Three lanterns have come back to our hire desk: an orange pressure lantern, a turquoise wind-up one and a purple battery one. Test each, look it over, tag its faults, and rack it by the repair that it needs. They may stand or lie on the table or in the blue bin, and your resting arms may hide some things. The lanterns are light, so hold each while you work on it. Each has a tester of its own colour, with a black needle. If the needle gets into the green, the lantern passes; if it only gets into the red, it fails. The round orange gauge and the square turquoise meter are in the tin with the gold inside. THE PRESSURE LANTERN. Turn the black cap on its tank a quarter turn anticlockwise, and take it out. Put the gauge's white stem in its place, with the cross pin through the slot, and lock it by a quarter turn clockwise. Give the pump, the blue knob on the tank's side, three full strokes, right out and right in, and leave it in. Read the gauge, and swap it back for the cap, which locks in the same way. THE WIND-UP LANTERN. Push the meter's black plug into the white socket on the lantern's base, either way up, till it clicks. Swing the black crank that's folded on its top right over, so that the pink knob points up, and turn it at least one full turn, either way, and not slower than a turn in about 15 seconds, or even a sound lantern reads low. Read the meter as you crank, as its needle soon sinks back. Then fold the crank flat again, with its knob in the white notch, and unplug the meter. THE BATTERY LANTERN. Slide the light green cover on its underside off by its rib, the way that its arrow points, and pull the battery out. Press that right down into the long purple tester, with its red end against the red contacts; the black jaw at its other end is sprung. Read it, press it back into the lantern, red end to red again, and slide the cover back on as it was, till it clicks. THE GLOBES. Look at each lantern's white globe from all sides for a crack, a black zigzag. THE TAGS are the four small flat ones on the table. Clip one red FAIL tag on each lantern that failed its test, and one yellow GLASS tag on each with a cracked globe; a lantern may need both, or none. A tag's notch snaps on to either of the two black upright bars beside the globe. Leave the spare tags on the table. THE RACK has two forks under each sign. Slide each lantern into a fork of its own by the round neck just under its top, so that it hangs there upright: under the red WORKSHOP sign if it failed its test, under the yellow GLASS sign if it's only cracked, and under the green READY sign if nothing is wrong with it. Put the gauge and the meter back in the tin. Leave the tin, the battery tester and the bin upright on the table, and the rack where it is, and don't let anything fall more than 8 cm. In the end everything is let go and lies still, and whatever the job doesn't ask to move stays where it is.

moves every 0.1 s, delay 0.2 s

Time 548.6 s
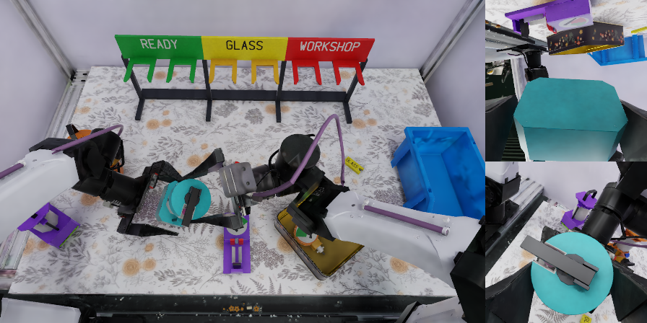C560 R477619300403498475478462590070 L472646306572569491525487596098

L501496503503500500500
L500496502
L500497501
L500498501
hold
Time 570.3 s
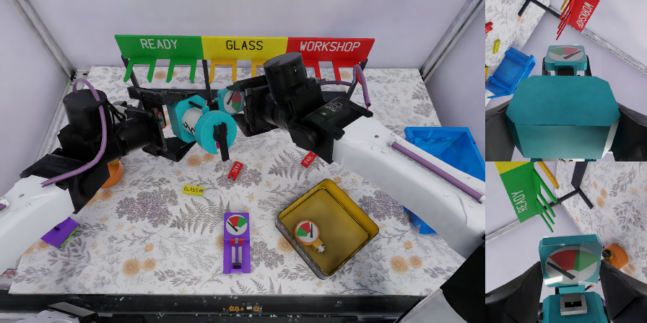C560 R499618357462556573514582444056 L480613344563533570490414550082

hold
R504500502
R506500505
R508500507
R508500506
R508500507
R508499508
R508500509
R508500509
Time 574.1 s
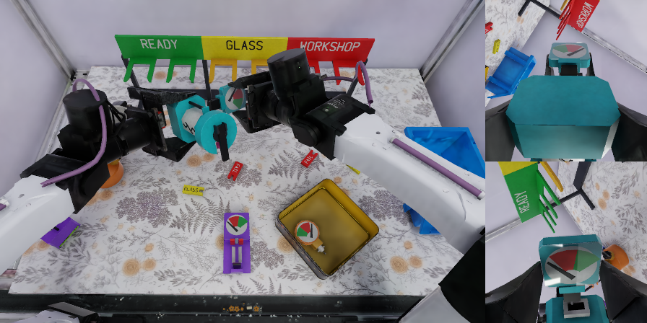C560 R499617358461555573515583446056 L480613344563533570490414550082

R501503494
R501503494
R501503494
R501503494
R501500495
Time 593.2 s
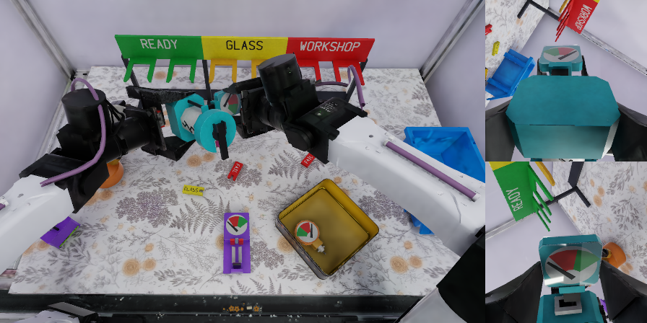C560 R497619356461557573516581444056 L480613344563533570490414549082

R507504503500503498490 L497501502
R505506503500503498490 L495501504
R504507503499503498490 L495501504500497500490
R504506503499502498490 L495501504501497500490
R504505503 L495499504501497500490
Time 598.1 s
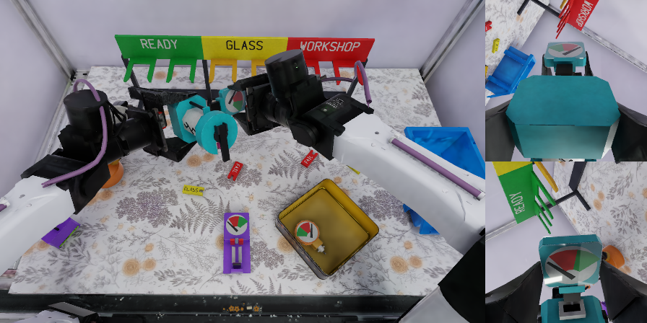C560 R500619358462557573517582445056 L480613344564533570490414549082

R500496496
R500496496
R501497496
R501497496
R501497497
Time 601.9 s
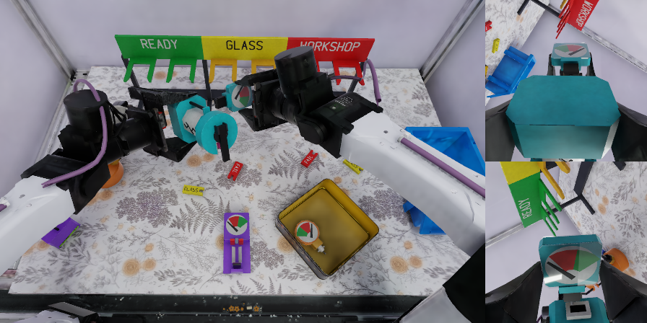C560 R503617360463556574515582445056 L480613344564533570490414549082

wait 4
R497500496500499501490
R494500493
R493501491
R494501492
R493501490
R491501489
R491501488
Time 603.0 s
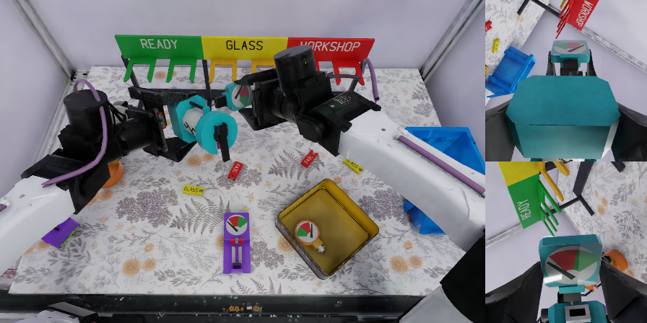C560 R503618360463556574515582445056 L480613344564533570490414549082

R492501488
R496501490
R499501493
R501501494
R501501494
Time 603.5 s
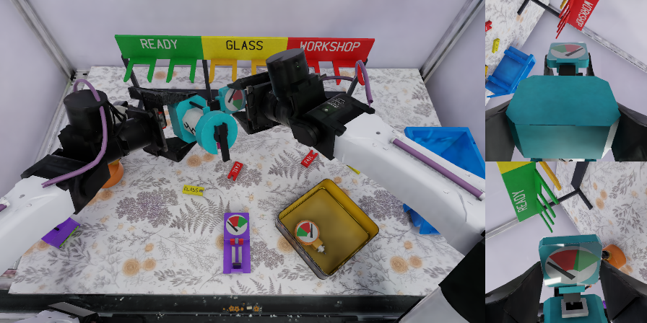C560 R499618358461556573517582446056 L480613344564533570490414549082

R501501494
R501501494
R501499495
R500494496
R500490499
R500491499
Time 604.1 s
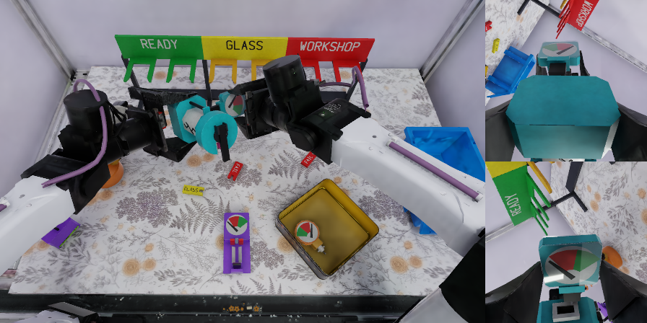C560 R500620357464558573517581444056 L480613344564533570490414549082

R499495500
hold
R500504501
R500504501
R500504501
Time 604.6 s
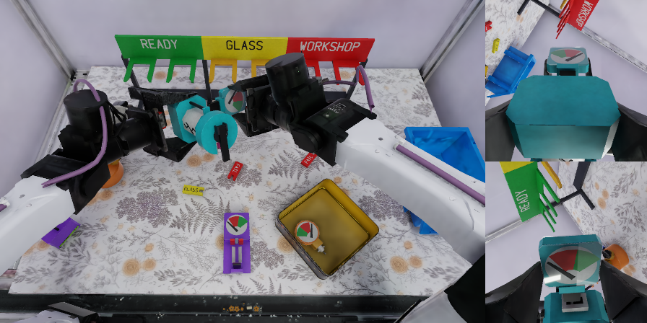C560 R500617356463555575515583446056 L480613343564533570490414549082

R500504501
R500504501
R500504501
R500504501
R500504500
R500504501
R500504501
R500504500
R500503500
R500503500
R499504499
R497505499499499500490
R497505499
R497503499
R497503499
R497502499
R497502499
R497502499
R497502499
R498501499
R498501499
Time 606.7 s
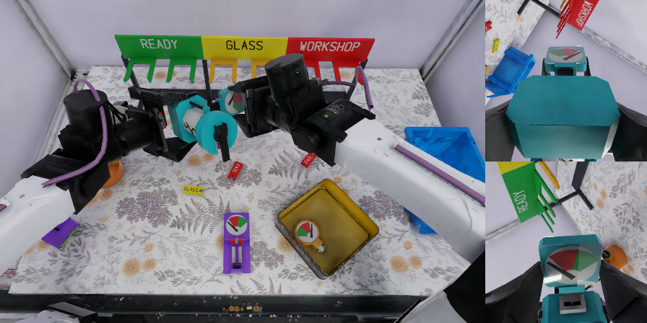C560 R500618356463556574515582445056 L480613343564533570490414549082

hold
hold
hold
hold
hold
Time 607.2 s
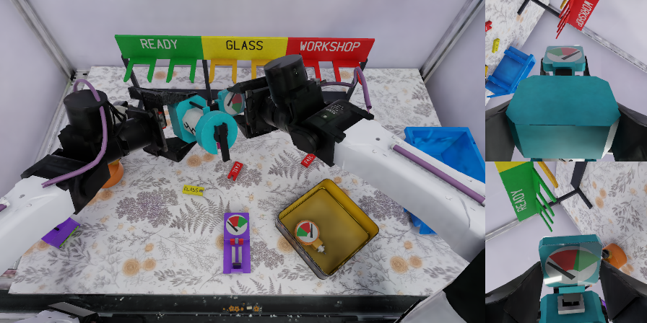C560 R499618356462556574515582445056 L480613343564533570490414549082

hold
R500499500
R500498500
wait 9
R498499498
R495498496
R495498496
R496498497500499500490
R495497496
R495497497
R495497497
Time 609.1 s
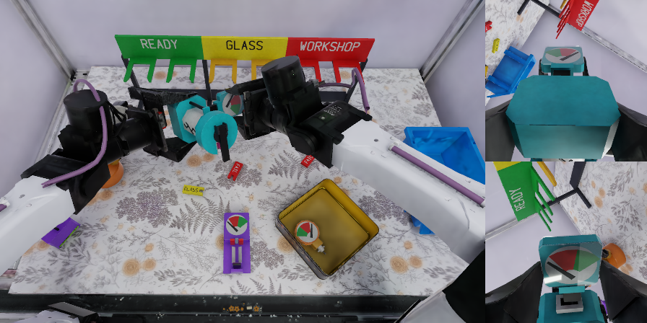C560 R498619355463556574516582445056 L480613343564533570490414549082

R493496496500499500490
R492495495501500501490
R492495495
R493495496
R493495496
R493495496
R493495496
R494495496
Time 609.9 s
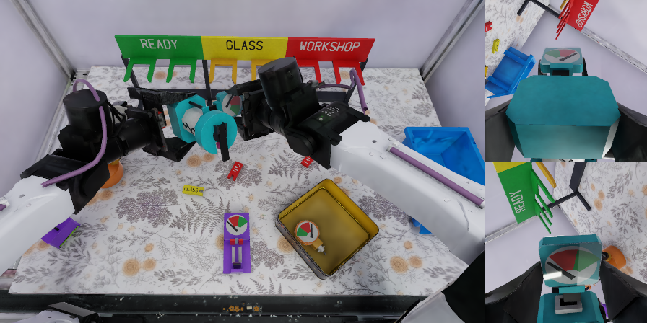C560 R498619355465556575516582445056 L480613344563533570490414549082

R494495496
R494495496
R494496496
R495496496
R495496497
R495496497
R491495494
R488494492
R483492488500496502490 L501501500
R478490485500494503490 L503502500
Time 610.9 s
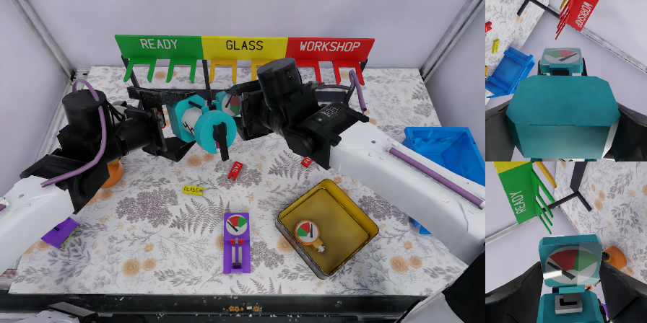C560 R498618355466556575515582445056 L480613344563533570490414549082

R474489481499491505490 L504504500499501501490
R470488478499489506490 L505505500
R466487476499487507490 L506506500
R462484473500485508490 L507506500
R462484474500485508490 L506506500
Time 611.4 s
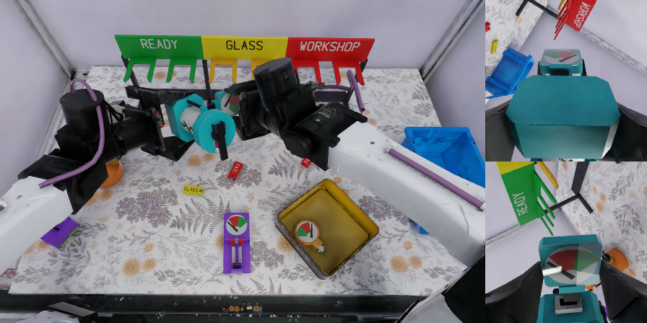C560 R498618355468556576514582445056 L479612344563532571490413549082

R462485474500485508490 L506506500
R467487477500487507490 L506505500
R471489480500488506490 L505505500
R474490483499490505490 L505504500
R474491483499490505490 L505504500
R477492484499491505490 L504504500
R479493486500492505490 L504504501
R481495488500493504490 L503504501
R483496490500494503490 L503503501
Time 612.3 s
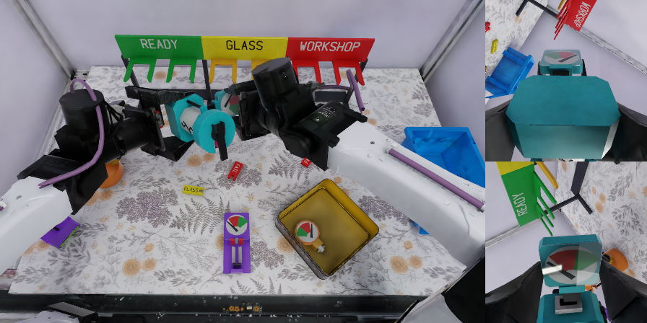C560 R498617355468557576515582445056 L479612344563532571489413549082

R485497491500494503490 L503503501499500501490
R485496491500494503490 L503503501
R485496491500494503490 L503503501
R485496491500494503490 L503503501
R485497491500494503490 L503503501
R485496491500494503490 L503503501
R485496491500494503490 L503503501
R485496491500494503490 L503503501
R485496491500494503490 L503503501
R492497496500495503490 L503503501
R500498502500495502490 L503503501
R500497502500495502490 L503503501
R499496502500495502490 L503503501
R499495503500495502490 L503503501
R499494503500496502490 L502503501
R499492503500496502490 L502503501
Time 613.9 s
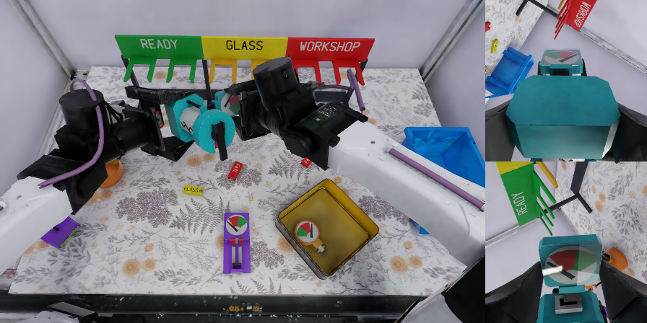C560 R498618355468557576515582445056 L479612344563532570490413549082

R498491503500496502490 L502503501
R498490503501497502490 L502503501
R497489504501497503490 L502503501
R496488503501497503490 L501502501
R496489503501497503490 L501502501
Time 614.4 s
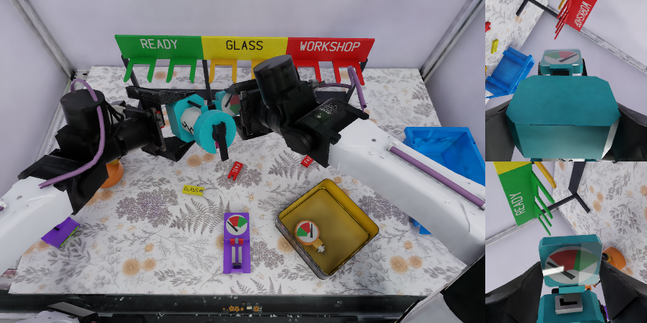C560 R498618355468558575516581444056 L479612344563532571490413549082

R495492501502497503490 L501502501
R495495500502497504490 L501502501
R491496496502497504490 L501502501
R488498493502497504490 L501502501
R483495490502495505490 L502503501
R477493486502493506490 L503504501499501500490
R473490483502491507490 L504503500
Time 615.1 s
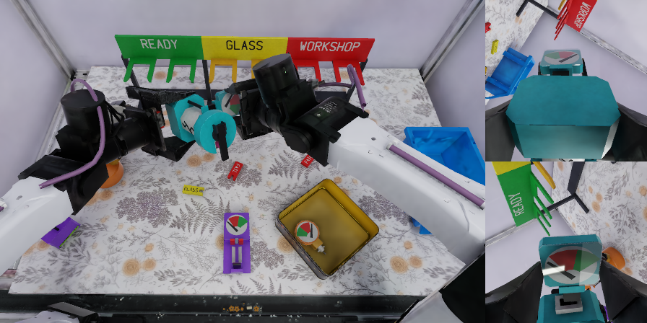C560 R498618355468559575516581443056 L479613344563533571490413549082

R469488479502488508490 L504504500
R465486476501486509490 L505504500
R461485473501485510490 L506505500499503500490
R461485473501485510490 L506504500
R462485474501485510490 L506504500
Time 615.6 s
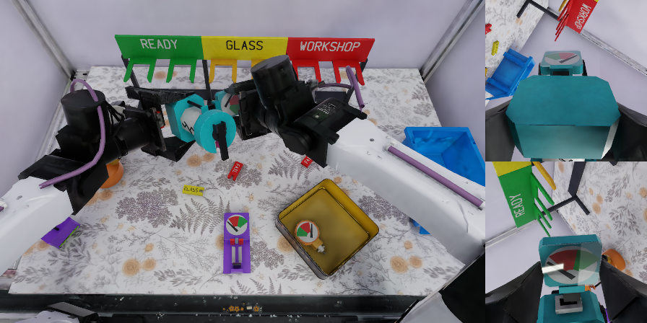C560 R498618355469558575516581444056 L479613344562533571490413549082

R467487477501487509490 L505504500
R470489480501489508490 L504503500
R473490482501490508490 L504503500500502500490
R474491483501490507490 L504503500
R476492484501491507490 L504502500
R478493486501492506490 L503502500
R480494488501493506490 L503502500
R483495489501494505490 L502501500
R485496490501495505490 L502501500
R484496490501495505490 L502501500
R484496490501495505490 L502501500
R484496490501494505490 L502501500
R484496490501494505490 L502501500
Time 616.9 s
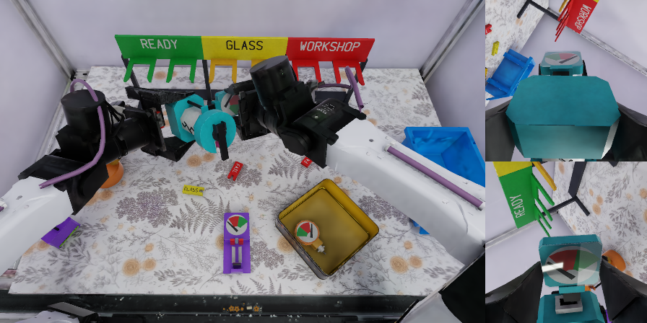C560 R498618355470558576516581444056 L479613344562533571490413549082

R484496490501494505490 L502501500
R484496490501494505490 L502501500
R484496490501494505490 L502501500
R484496490501494505490 L502501500
R492497496501494505490 L502501500
R499498502501494505490 L502501500
R499497502501494505490 L502501500
R498495502501494505490 L502501500
R498494502501496504490 L502501500
R498493503501496503490 L502501500
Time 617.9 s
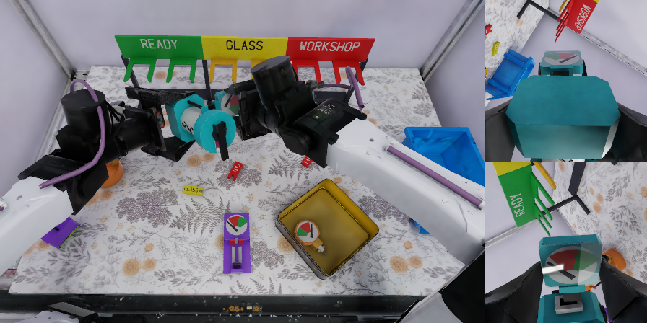C560 R498618355468558575516581444056 L479613344562533571490414549082

R497492503501497503490
R496491503501496503490
R496489504501497504490
R495488504502497504490
R494487504502496504490
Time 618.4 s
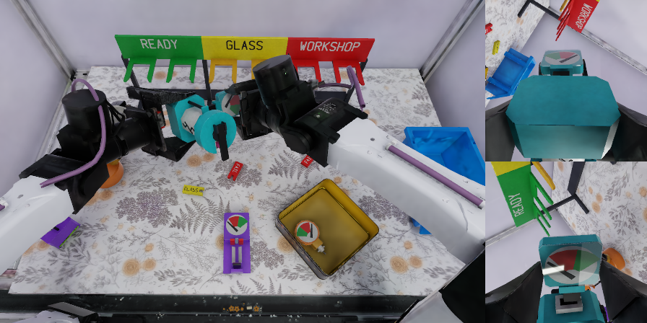C560 R498618355468559575516581443056 L479613344563533570490414549082

R494487503502496504490
R494490501502496504490
R494493499502497505490
R491494496502497505490
R488495492502497505490
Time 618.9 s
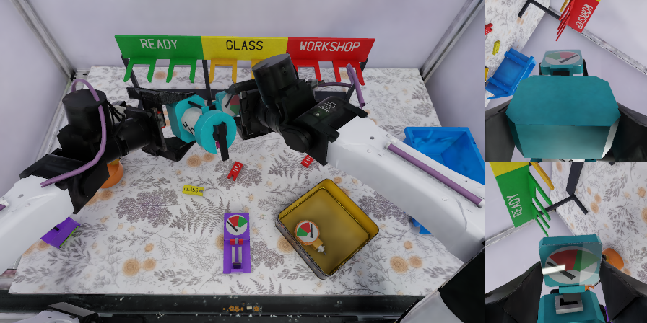C560 R498618355468559574517580443056 L479613344563533570490414550082

R482493489502495506490 L502500500
R477490485502493507490 L502500500
R472487482502490508490 L503500499
R468485478502488509490 L504500499
R464483475502486510490 L504501499
R460481472502485511490 L505501499
R460481473502485511490 L505501499
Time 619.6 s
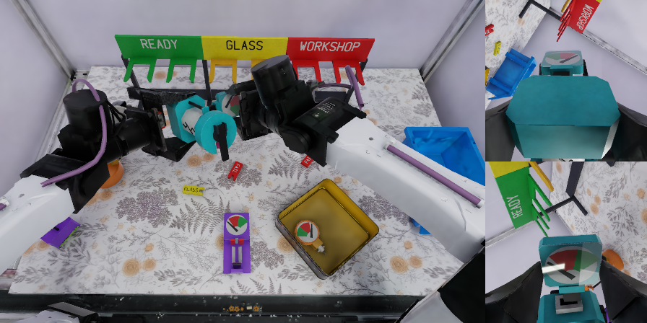C560 R498619355469559575517581443056 L479614344563534570491414550082

R461481473502485511490 L505501499
R466484477502487510490 L504500499
R469485479502488509490 L503500499
R472487482502490508490 L503499499
R473487482502490508490 L503499499
R475488484502491508490 L503499499
R477490485502492507490 L502498499
R479491487502493507490 L502498499
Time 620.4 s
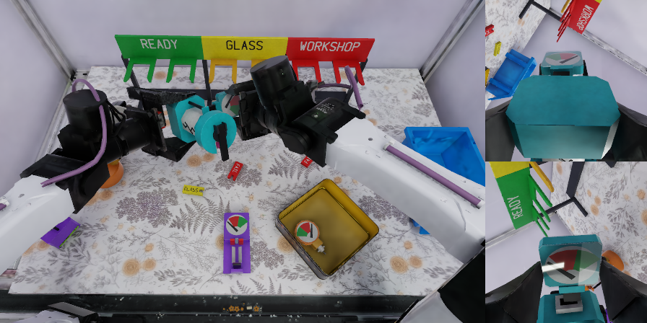C560 R498619355470559575517581443056 L479614344562534571491414550082

R482492488502494506490 L502498499
R484492490502495506490 L501497499
R483492489502494506490 L501497499
R483492489501494506490 L502497499
R483492489501494506490 L502497499
R483492489501494506490 L502497499
R483492489501494506490 L501497499
R483492489501494506490 L501497499
R483492489501494506490 L502497499
R483492489501494506490 L502497499
R489493493502494506490 L501497499
R493495497502494506490 L501497499
R496496499502494506490 L502497499
R498495500501494505490 L502497499
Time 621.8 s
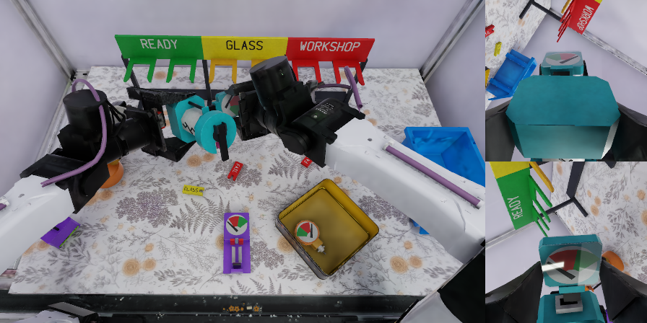C560 R498619355470559575517581444056 L479614344562534571491414550082

R500495501501495505490 L502496499
R503495502501495505490 L502495499
R505495504502496504490 L502495499
R507495506502496504490 L501496499
R508495506503497503490 L501496499
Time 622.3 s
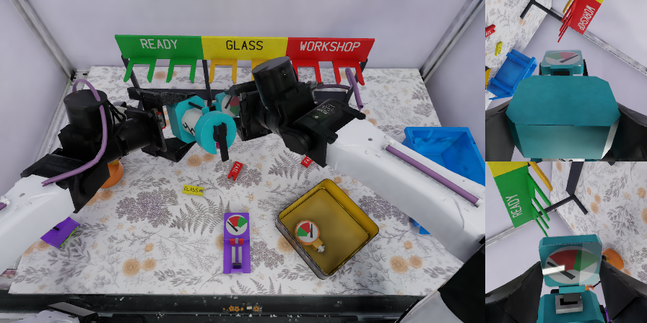C560 R498619355467559574516581443056 L479614344563534570491414550082

R508496506503498503490 L501496499
R508496506503500502490 L500497500
R508496505503500502490 L500497500
R509496505 L500497500
R509496505 L500497500
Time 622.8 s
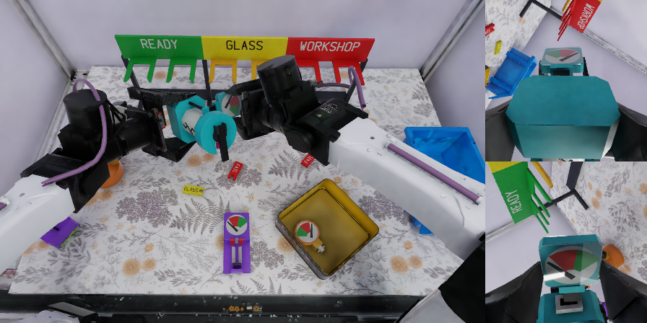C560 R498619355464558573516581443056 L480614344563534570491414550082

R509496505 L500497500
R509495504 L501497500
R509496503501502499490 L500498500
R508497503501503498490
R507500503500503498490
